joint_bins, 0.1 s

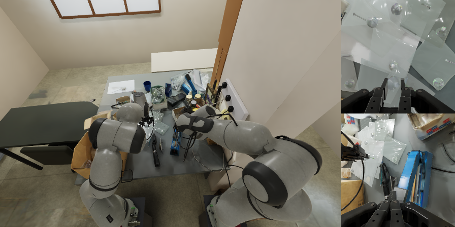R joints 36 -13 -9 -150 47 157 -8, 444 -53 222, 24 46 -85, -7 -87 -49, 0. L joints -42 29 34 -113 -22 134 -4, 593 198 89, -2 -1 -100, 14 -99 0, 26. Camera -114 -21 1082, 64 1 -77, -2 -100 -3

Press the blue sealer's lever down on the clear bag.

128 128 128 128 128 128 128 0 122 125 131 123 128 130 111 0
